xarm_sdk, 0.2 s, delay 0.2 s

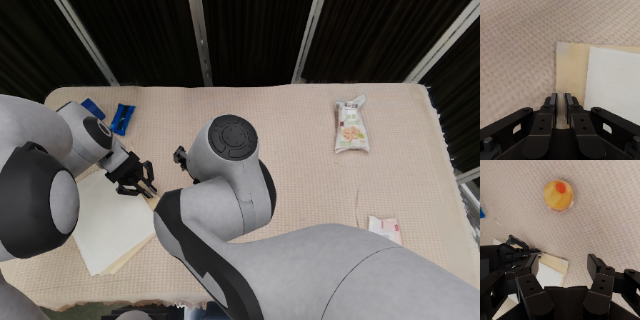R 385 68 219, 16 29 -94, -50 -80 -33, 59. L 398 243 23, -42 -46 -79, -74 67 0, 10. Camera 162 -36 873, 37 0 -93, -1 -100 0
right.set_servo_cartesian([384.5, 67.8, 218.5, -160.7, 1.0, -31.5])
right.set_gripper_position(595)
left.set_servo_cartesian([398.4, 242.8, 23.3, -179.8, -38.3, -132.6])
left.set_gripper_position(102)

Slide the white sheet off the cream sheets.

right.set_servo_cartesian([358.5, 138.2, 176.0, -153.2, 2.7, -11.1])
right.set_gripper_position(600)
left.set_servo_cartesian([407.4, 251.6, 21.0, -180.0, -37.0, -127.9])
left.set_gripper_position(1)
